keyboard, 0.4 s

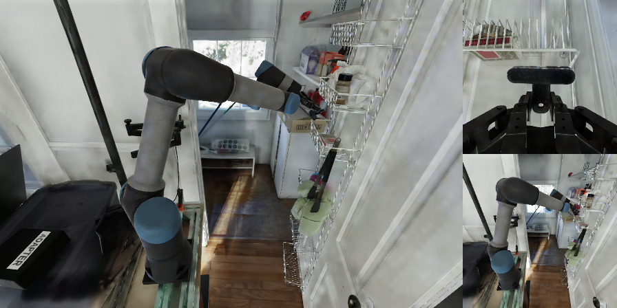R 372 274 831, 85 51 -14, 17 0 99, 22. Camera 655, 0 53 85, 100 0 0

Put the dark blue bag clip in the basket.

> d25 f39 s5 i1 j8 x22
